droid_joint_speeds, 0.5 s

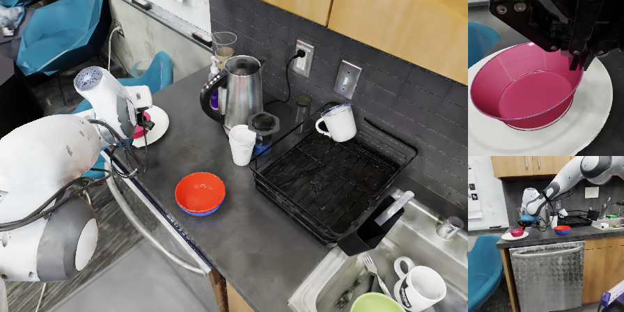R joints 9 50 14 -75 -28 151 48, 809 281 199, 46 9 -88, -14 -97 -18, 7. Camera 227 -279 910, 60 25 -76, 37 -93 -1

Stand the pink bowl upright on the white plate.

[0.02, 0.05, -0.02, 0.03, -0.01, 0.02, 0.02, 0.99]
